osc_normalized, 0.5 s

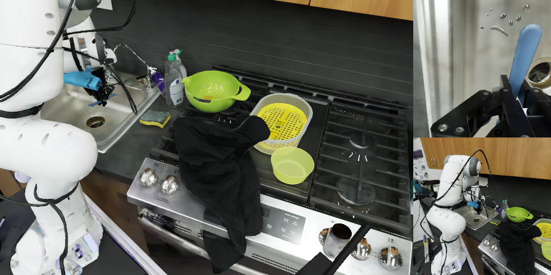R 390 415 69, 5 5 -100, -36 93 3, 15. Camera -135 -565 816, 56 49 -67, 65 -76 0

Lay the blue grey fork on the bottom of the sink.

[-0.039, 0.099, -0.364, -0.011, 0.024, -0.003, 1.00]
